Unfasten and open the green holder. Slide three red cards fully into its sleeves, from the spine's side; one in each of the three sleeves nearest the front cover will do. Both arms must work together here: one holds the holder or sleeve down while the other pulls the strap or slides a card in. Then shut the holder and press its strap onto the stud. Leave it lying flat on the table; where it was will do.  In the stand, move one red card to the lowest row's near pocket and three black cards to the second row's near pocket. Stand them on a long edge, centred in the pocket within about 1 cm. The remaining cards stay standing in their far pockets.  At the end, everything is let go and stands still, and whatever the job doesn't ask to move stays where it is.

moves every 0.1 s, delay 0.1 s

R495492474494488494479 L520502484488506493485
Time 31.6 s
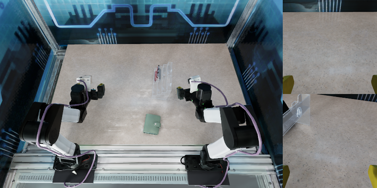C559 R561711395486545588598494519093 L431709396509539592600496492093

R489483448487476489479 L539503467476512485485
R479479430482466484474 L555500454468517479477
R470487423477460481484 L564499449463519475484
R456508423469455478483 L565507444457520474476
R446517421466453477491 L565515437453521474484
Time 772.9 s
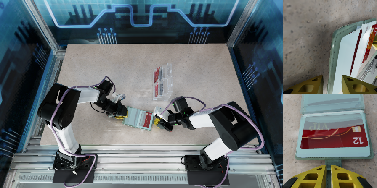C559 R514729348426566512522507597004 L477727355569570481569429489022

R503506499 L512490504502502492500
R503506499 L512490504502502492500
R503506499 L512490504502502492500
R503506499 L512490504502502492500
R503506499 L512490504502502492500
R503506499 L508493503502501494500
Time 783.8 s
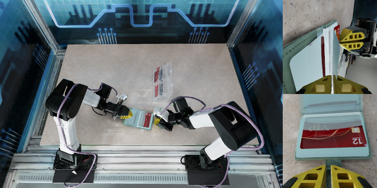C559 R514728348425565512522506597004 L485723354592533477533406495003

R504507498 L496499503502500502500
R503507498 L496499503503501502500
R504507498 L496498503503501503500
R504507498 L496498503503501503500
R503507498 L496498503503501503500
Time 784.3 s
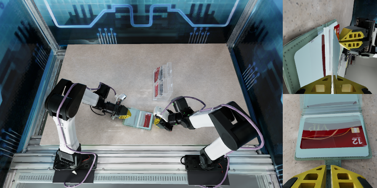C559 R514728348425565512522506597004 L483723355592532477532405496003

R503507498 L498498503503501503500
R504507498 L499498502503501502500
R504507498 L501498502503501502500
R504507498 L501499502503501502500
R503507498 L501498502503501502500
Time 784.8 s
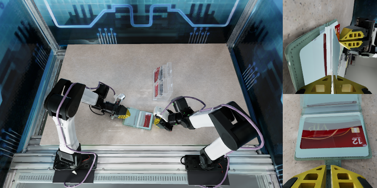C559 R514728348425565512522506597004 L483723355592533477533406496003

R503507498 L501499502503501502500
R504507498 L501499502503501502500
R504507498 L501499502503501502500
R504507498 L501499501
R504507498 L501498501
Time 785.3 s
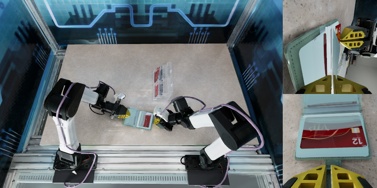C559 R514728348425565512522506597004 L482723355591534477534406496003

R504507498 L501498501
R504507498 L501499502
R504507498 L501499502
R504507498 L501499502
R504507498 L501499502
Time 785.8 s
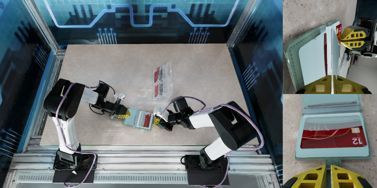C559 R514728348425565512522506597004 L482723355591536477535407495003

R504507498 L501499502
R504507498 L500499502
R504507498 L500499502
R504507498
R504507498
R504507498
R504507498
R504507498
R504507498
R504507498 L501498499501500504507
R504507498 L502496499502499509500
R504507498 L502495499503499514500
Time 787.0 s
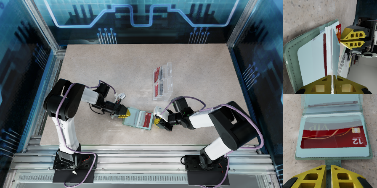C559 R514729348425565512522506597004 L483722355590537477536407493003

R504506498 L501496500503498517500
R504506498 L500499500501498518500
R504506498 L500500500501498519500
R504506498 L500500500501498519500
R504506498 L500500500501497519500
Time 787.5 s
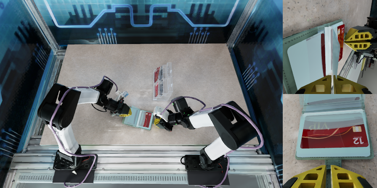C559 R514729348425565512522506597004 L484719355581554479553416486003

R504506498 L499500500502497519500
R504506498 L499500500502497519500
R504506498 L499500500502497519500
R504506498 L499500500502497519500
R504506498 L499501499502497520500
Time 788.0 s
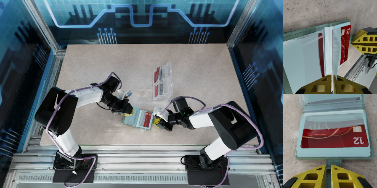C559 R514729348425565512521506597004 L486718355568571482569430483003

R504506498 L499501499503497520500
R504506498 L497502500502497515500
R504506498 L494503500500497510500
R504506498 L493503500500497506500
R504506498 L495503499499498504500
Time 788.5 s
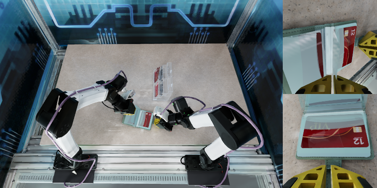C559 R514729348425565512521506597004 L487717354556582485579442480003

R504506498 L496502500499498503500
R504506498 L496502500499498503500
R504506498 L497502500500498502500
R504506498 L498502500
R504506498 L498502500
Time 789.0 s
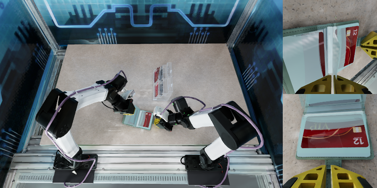C559 R514729348425565512521506597004 L487717355554583486581444480003

R504506498 L498502499
R504506498 L499502499
R504506498 L499502499
R504506498 L500502499
R504506498 L499502499
